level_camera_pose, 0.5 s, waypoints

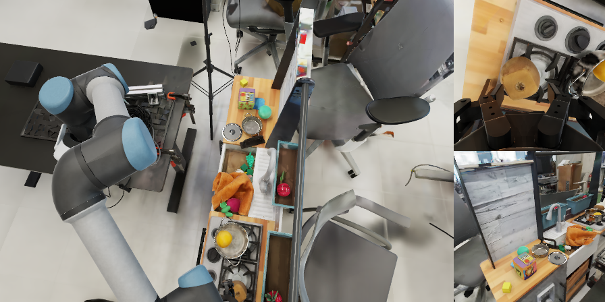R 19 940 -155, 13 98 14, -17 -12 98, 59. Camera 1190, 0 93 36, 100 0 0
R505735211513598514483488598059

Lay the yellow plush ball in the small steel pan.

R498736252465593507514498599059
